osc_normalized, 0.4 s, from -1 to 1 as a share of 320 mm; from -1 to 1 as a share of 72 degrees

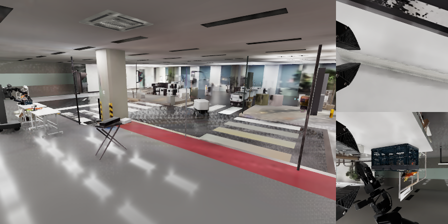R 331 -168 146, 38 92 0, 0 -1 100, 59. L 604 126 128, 47 -13 -87, -87 -26 -42, 24. Camera -1186 -7449 1100, 77 60 -22, 62 -79 0

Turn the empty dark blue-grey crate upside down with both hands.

[0.003, 0.002, -0.001, -0.007, -0.004, 0.000, -0.29, -0.194, 0.130, 0.204, -0.176, -0.031, 0.345, 0.22]
